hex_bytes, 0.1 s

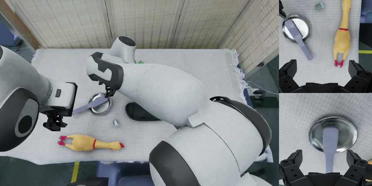R -180 718 333, -43 88 -20, 45 2 -89, 74. L -254 523 153, -1 100 3, -3 3 -100, 85. Camera 832, 1 92 40, 100 -1 0

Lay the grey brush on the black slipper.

800800800800800800224800800800800800800005
